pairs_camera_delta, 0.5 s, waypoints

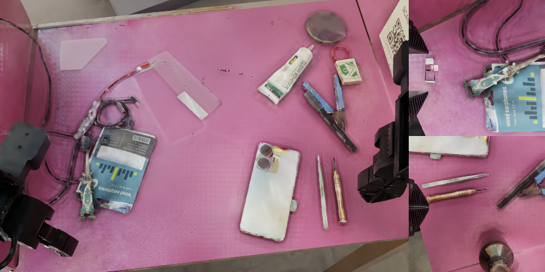R 251 83 689, 1 42 91, 99 15 -8, 0. L -243 166 723, 0 42 91, 94 30 -14, 49. Camera 773, 0 -42 -91

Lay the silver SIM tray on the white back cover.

R: position x=+0 y=+0 z=+0 rotation rx=+0.0 ry=+0.0 rz=+0.0 | L: position x=-1 y=+8 z=+35 rotation rx=+0.0 ry=+0.4 rz=+0.9 grip=-1
